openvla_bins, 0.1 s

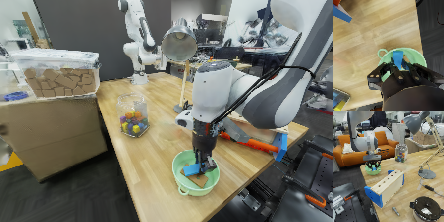R 119 197 465, 4 87 49, 17 48 -86, 32. Camera 437, -2 -87 -49

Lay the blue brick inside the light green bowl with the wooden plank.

128 128 128 128 128 128 1
